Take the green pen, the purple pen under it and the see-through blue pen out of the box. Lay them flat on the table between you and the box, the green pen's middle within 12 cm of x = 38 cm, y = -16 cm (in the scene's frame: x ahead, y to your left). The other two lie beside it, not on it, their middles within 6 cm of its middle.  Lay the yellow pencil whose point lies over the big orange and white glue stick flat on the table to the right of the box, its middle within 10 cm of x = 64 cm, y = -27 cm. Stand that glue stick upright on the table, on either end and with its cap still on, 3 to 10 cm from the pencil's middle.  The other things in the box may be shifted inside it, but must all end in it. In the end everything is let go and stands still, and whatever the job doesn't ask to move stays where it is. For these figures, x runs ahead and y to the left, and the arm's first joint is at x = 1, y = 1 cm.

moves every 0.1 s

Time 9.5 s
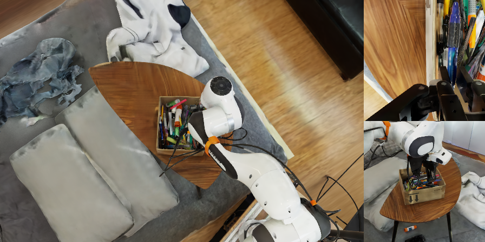C575 R524840345490600500401490507011e576750236

R506494498
R506495498
R505496497
R503498496
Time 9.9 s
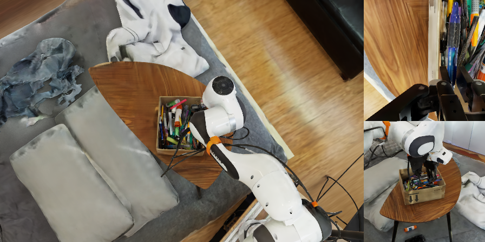C575 R526839345490600501401490505011e577750235

R501499497
R499500498
hold
hold
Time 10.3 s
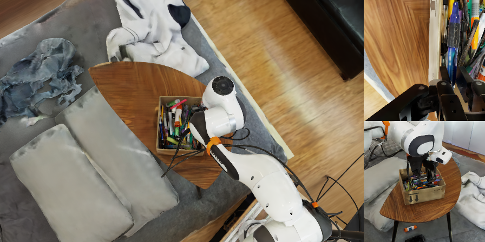C575 R526838344491600500401491505011e577750234

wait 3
R506501496501501505490
R513501491501501510490
R519502486501500518490
R523503482503500524490
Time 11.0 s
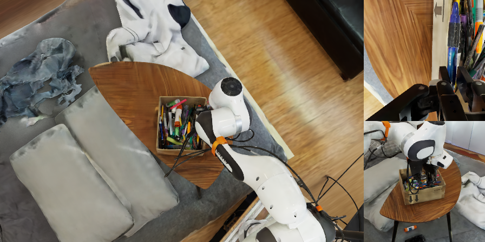C575 R530839342484599498401484505011e580749232

R523509481504501527490
R521515479504501528490
R512527483504502525490
R504538489504502521490
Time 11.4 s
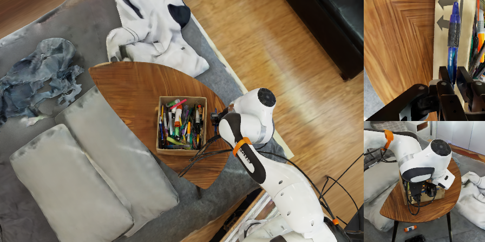C575 R536843338462593499407463504011e587749225

R498544494504502517490
R493547498503502512490
R492544502503502509490
R493535506502502506490
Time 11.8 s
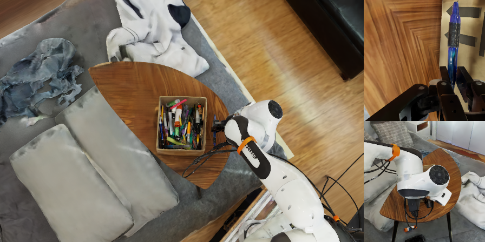C575 R536856334449586500414449504011e588749226

R494531508502502503490
R496527510502502502490
R497524510502503501490
R498522510502503501490
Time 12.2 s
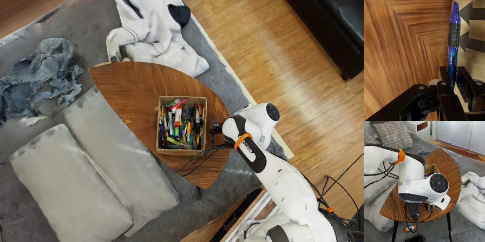C575 R535864334447585500415448503011e586749231

R499516509502503501490
R499514509502503500490
R500512509503503500490
R500513508503503500490
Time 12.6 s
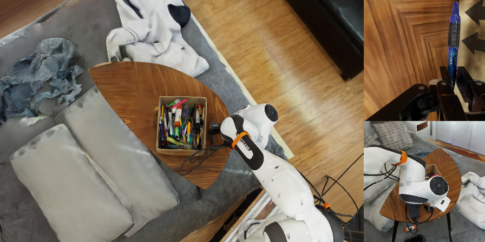C575 R534867334448585500415448503011e584750233

R500511508502503501490
R501512507502503501490
R501512508502503501490
R501512508502503500490
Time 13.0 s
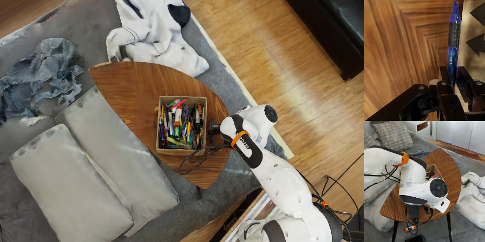C575 R534869334447585499415447503011e583750234

R501510508502503500514
R501508508502503500508
R501506508503503500508
R501504509503503500500
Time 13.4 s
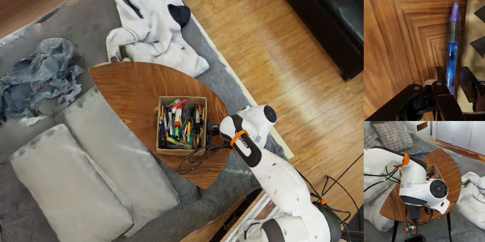C575 R534870334447585499415447503018e582750235

R501504508502503500500
R501504508502503500500
R501504506502503500500
R501504504
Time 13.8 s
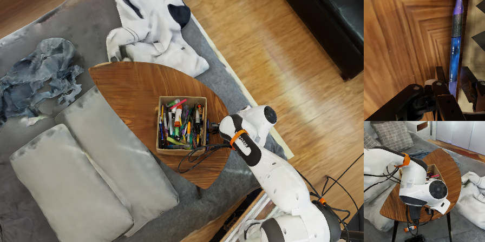C575 R534871336447585502415447504018e582750236

R501502501
hold
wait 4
R504491500
R509483499
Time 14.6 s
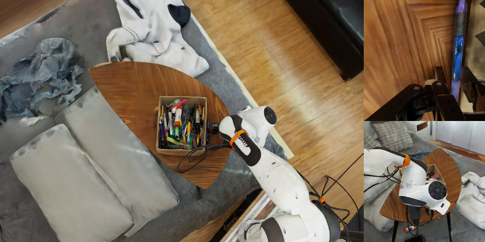C575 R535871336447585503415447505018e583750236

R512468499498500499500
R514456498496501497500
R511440496493503495500
R508429495491505493500
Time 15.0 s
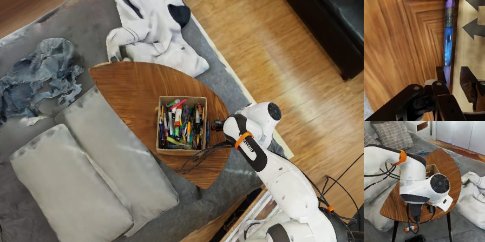C575 R538861337450586502414450506018e586750231

R501423498488506491500
R497423500487507489500
R489442507484508485500
R484462514482509482500
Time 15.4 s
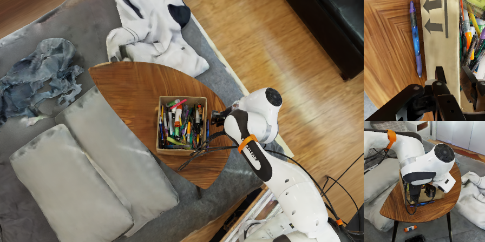C575 R534839337456589497411457516018e588750226

R475485522480510480500
R469501530479510478500
R464514535478511477500
R462519537478510476500
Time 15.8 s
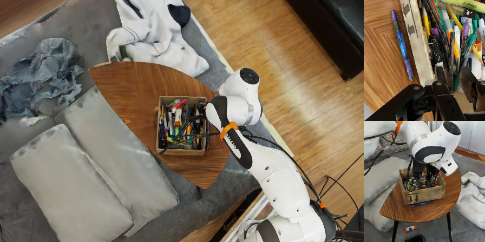C575 R524836342468593484408474530018e577751238

R463530533481509479500
R464538530484508481500
R471543521488506484500
R477544514490505487500
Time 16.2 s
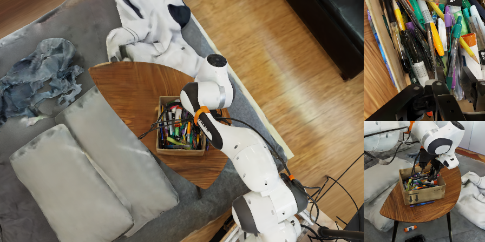C575 R513846349479594474408490537018e564756254

R486533508492504491500
R492521505494504493500
R498508504496503495500
R500500503497503496500
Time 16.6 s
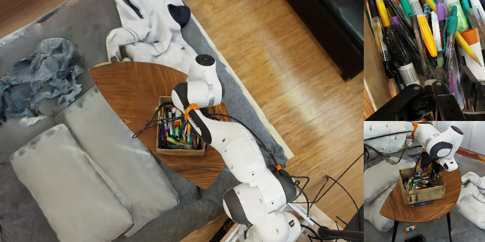C575 R509856350484594471408497539018e559761261

R501496501497503497500
R501496500497503497500
R502497499497502497500
R502498499497502497500
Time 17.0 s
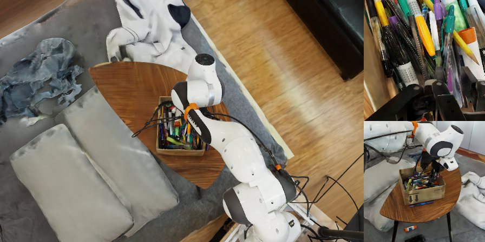C575 R508856351484594470408497540018e558761261

R502498499497502497500
R502500501498501497500
R503501501
R503501502
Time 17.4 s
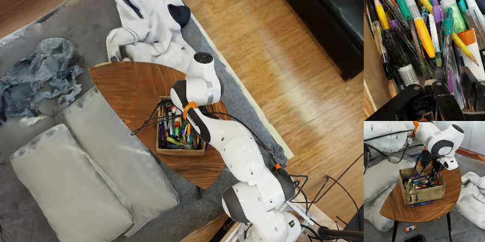C575 R508855350485594469409500541018e558762262

R503501501
hold
hold
hold
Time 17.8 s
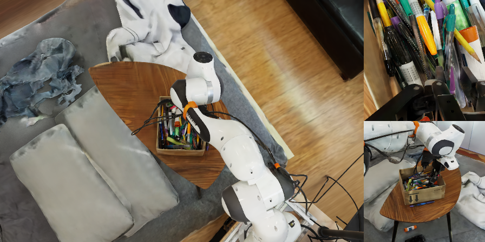C575 R509856351487594468409501541018e558762263

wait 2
R499504497
R499508496500501501500
R499510495
R499513495
R498514495
R497515496
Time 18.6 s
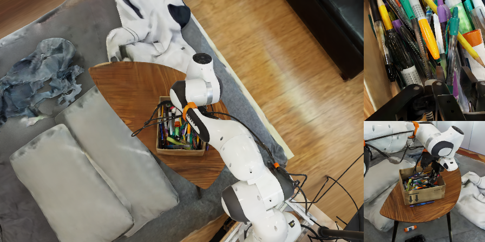C575 R509857349487594467409502541018e558762263

R497512498502502501500
R497512498503502501500
R496512498503502501500
R497510498503501501500
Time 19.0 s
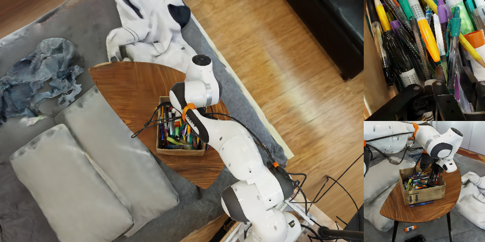C575 R509860349487594467409502541018e557762263

R497508498
R498506499502501501500
R498505500502501501500
R498505500502501501500
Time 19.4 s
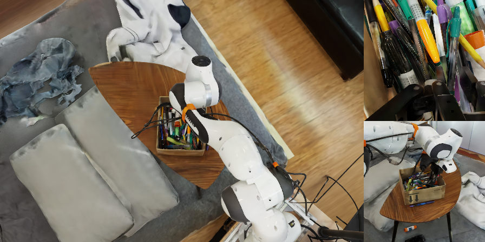C575 R508861349487594468409502541018e557762263

R498504499
R499502498501501501482
R500500498501501501482
R501498498500501501485
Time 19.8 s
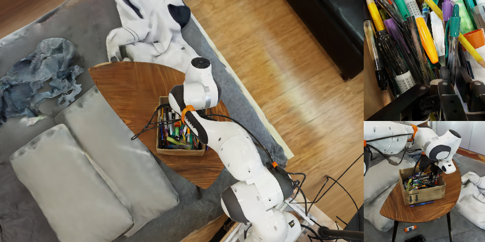C575 R508862349487594469409501541009e557762263

R501497498500501501492
R500497499500501501492
R499498499500500501492
R498499500
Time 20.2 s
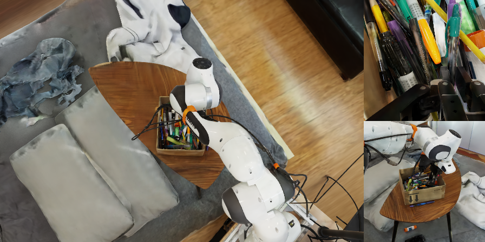C575 R508861348486594469409501542008e558761262

hold
hold
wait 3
R499494500
R499487498
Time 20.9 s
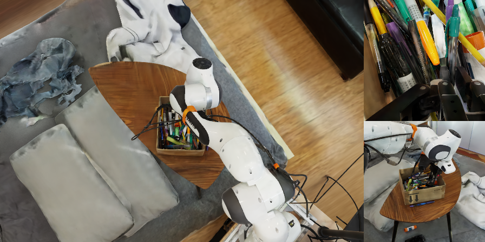C575 R508861348486594469409500542008e558761261

R499479497501499500492
R499473495502498500492
R502463494506494500492
R506456492509490499492
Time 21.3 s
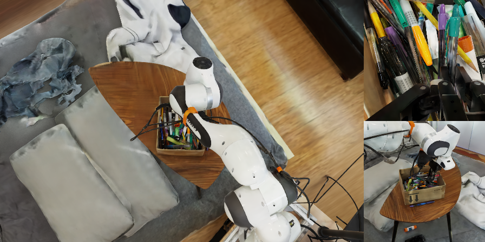C575 R506854348485595473408497540008e560759258

R516453490513485498492
R525454488515482498492
R535465487517480498492
R543475488518480498492
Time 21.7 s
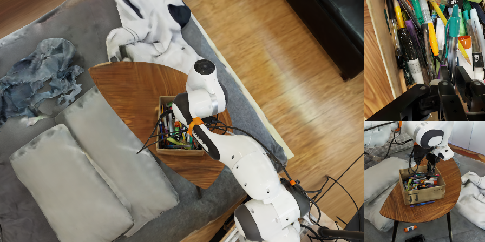C575 R511841347488598485404492525008e567754248

R545487488517481498492
R545495488515483498492
R536499490511487498492
R528500492508490498492
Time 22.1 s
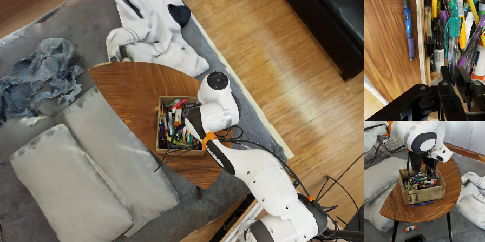C575 R522838345490599497401490511008e575750238

R519500496505493498492
R512500499504495498492
R509500501503496498492
R508500502502497498492
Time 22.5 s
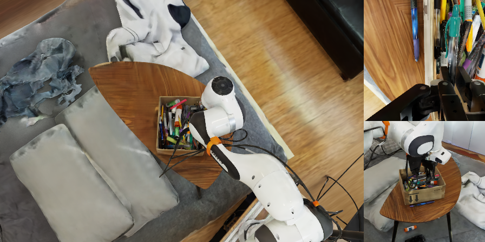C575 R524839343489599499401489508008e578750235

R507499503502497497492
R507499503502497497492
R506498503502498498492
R504499501
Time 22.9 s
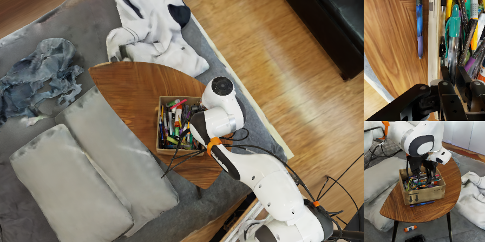C575 R525839344491600500401491506008e578750235

R502499500
hold
hold
hold
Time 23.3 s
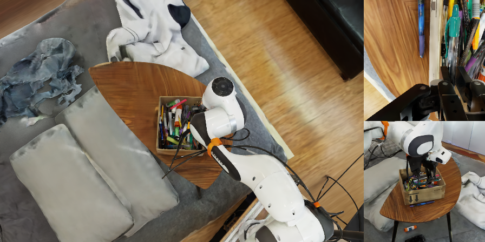C575 R526838344491600501401491505008e578750234

hold
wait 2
R512500494500500504492
R525501487500500508492
R525501486500500508492
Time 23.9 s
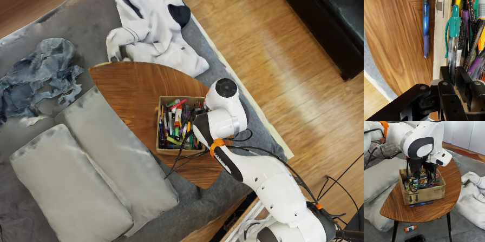C575 R530839343490599501401490505008e580750233

R528505480500500513492
R528509477500500516492
R527513476500500517492
R520525480500500515492
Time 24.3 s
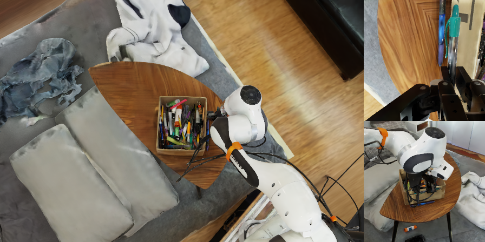C575 R538841339480598501402480505008e586749226

R509535485500500513492
R500542489500500511492
R494547494500500509492
R491545497499501507492
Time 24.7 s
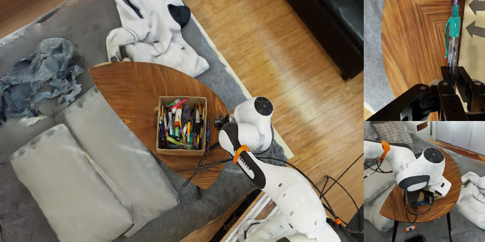C575 R542852335470595502405470504008e590750224

R491535501499501505492
R491530504499501504492
R492525505
R493523505
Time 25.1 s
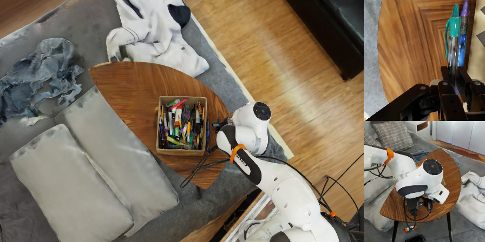C575 R541863334467594502406467504008e588749228

R494520505
R494514505
R494512505
R495510506
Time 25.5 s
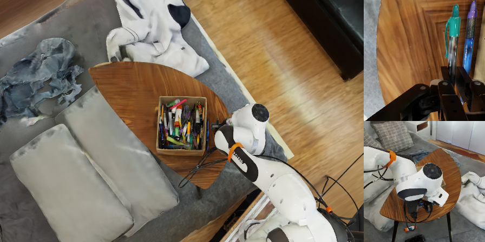C575 R540867334467594502406467504008e586749230

R495511505
R496509505
R496510505
R496510505
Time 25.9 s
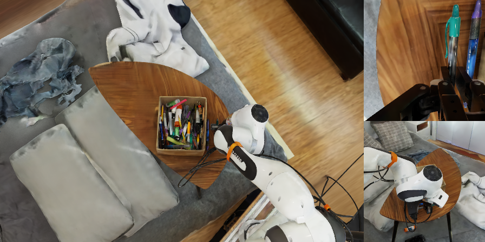C575 R540869334467594502406467504008e585749232

R496510505
R496508505499500501514
R496505505499500501510
R496503505500501501510
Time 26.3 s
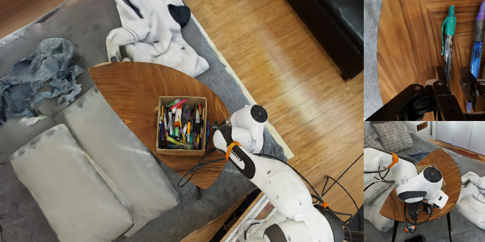C575 R540871334467594502406467504017e584750233

R496502506
R496502505
R496502504
R497502504
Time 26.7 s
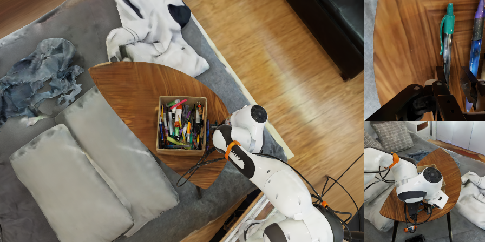C575 R539872334466594502406466505018e584750233

R498500504
R499499503
R500498503
R500499501
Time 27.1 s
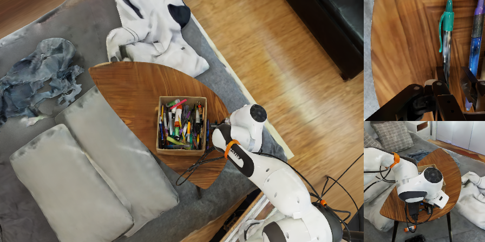C575 R539872335466594502406466505018e583750234

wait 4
R503491499
R506482499
R508467498498500500500
R511454496497501498500
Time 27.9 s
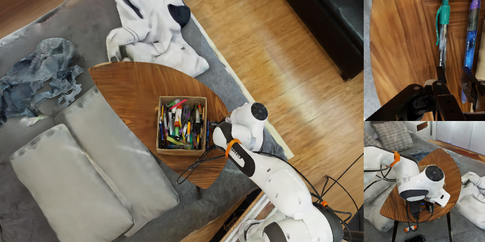C575 R539868337466594502406466504018e584750233

R511438494495504496500
R509428493495506495500
R500424492494507493505
R494424492493509491505
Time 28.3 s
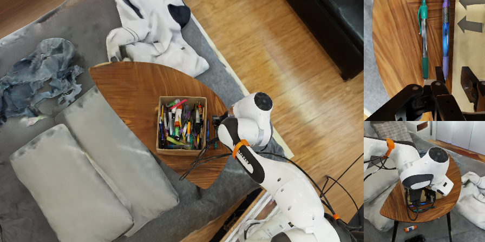C575 R539849337468595499406468509022e588749227

R475444494490511487500
R460465496488513484500
R446489499487514482500
R439506503486514481500
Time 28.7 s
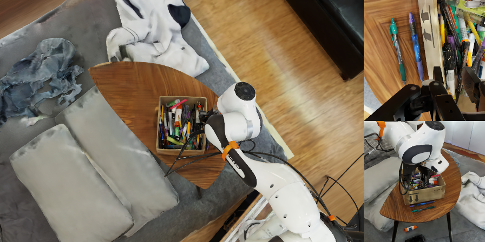C575 R526836334477597493405479521023e584749228

R439523506487513482500
R442532506489512483500
R455538505492510486500
R466539502494508489500
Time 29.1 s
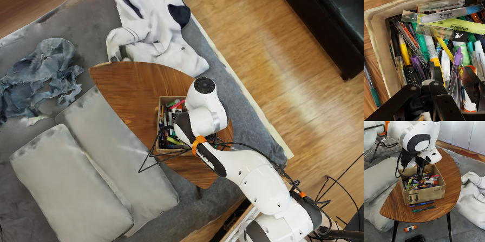C575 R508844334487598485405492531023e572751240

R480529502496506492500
R488519502498505494500
R495508504500504496500
R498500504501504497500
